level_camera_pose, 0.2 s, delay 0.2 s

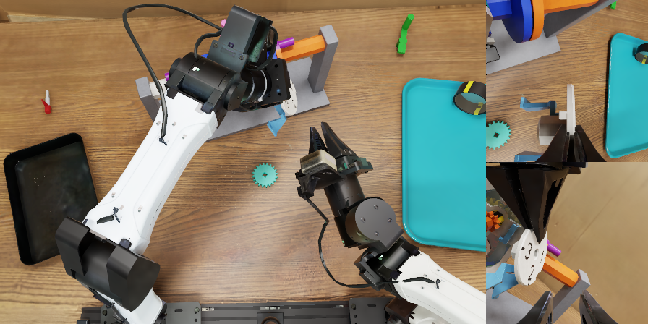R 116 640 277, -29 -8 95, 76 -62 18, 20. L 50 634 356, 49 78 38, 86 -51 -6, 5. Camera 908, -2 94 33, 100 2 0
R529660319471492595576438518020 L513658339549578538586449494005

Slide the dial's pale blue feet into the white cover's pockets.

R542667326498504600556417504021 L503647336558576530568474432000
